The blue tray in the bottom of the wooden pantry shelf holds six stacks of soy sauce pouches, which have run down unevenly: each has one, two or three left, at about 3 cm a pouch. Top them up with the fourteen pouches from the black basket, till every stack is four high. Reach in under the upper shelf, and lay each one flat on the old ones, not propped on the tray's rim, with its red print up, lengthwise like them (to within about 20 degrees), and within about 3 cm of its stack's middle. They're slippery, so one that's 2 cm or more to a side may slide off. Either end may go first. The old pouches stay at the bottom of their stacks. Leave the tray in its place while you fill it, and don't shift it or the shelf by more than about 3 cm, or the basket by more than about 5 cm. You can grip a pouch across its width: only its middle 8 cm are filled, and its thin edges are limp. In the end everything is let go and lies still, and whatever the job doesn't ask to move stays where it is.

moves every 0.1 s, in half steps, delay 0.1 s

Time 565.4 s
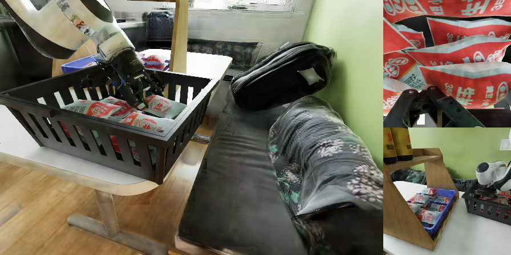C531 R480564378559575470547498588072e375432352

R496386497
R495362495
R489360492
R484370489
R480398486
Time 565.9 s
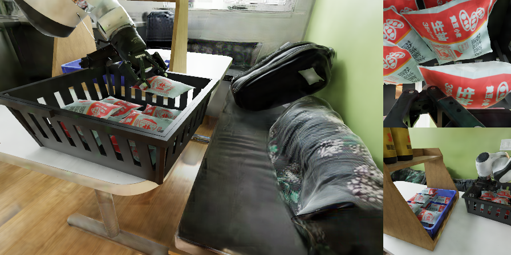C531 R483548380559575471548496588072e374424345

R480420484497498506490
R480448484495498503490
R484466485495496503490
R486476487494496501490
R488480488494496501490
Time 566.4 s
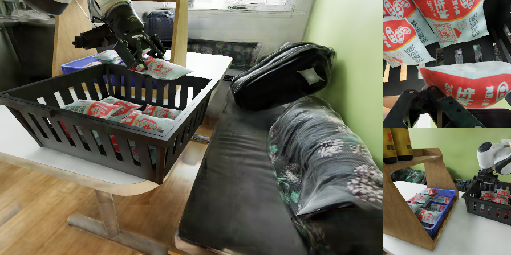C531 R481539379558576471549496587072e373418337

R490480490494496501490
R491478492
R491480494
R493484495
R494490497
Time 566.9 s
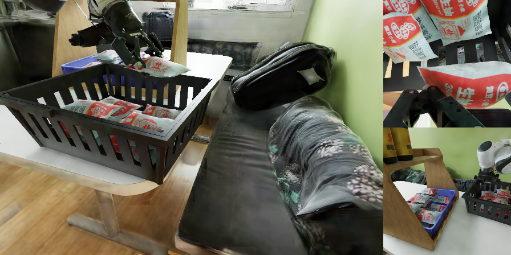C531 R480537379559575470547498588072e372417336

R498496498
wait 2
R504504501
R504504503
R504504503
R504502503
R504502503
R504502503
R504502503
R491504515
R481504529
R458504555
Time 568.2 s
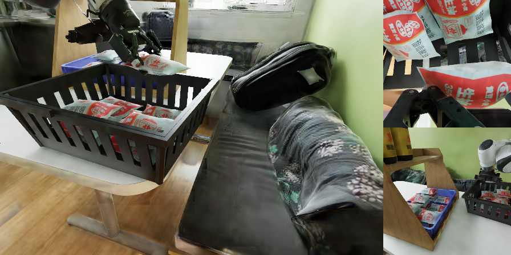C531 R479536378558576470547499588072e372416335

R438504576
R414504605504492501490
R399506622505484505490
R389508631506466509490
R387506630506454513490
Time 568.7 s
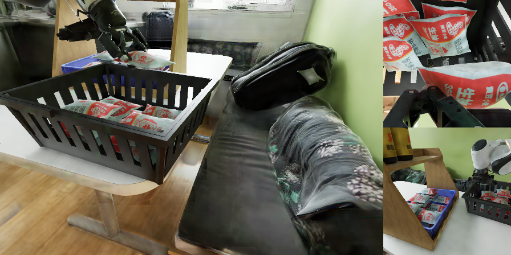C531 R466536394560576476538499592072e368416336

R387504632505442517490
R389500633505436519490
R391496633503432517490
R389494633501430516490
R388494636502430513490
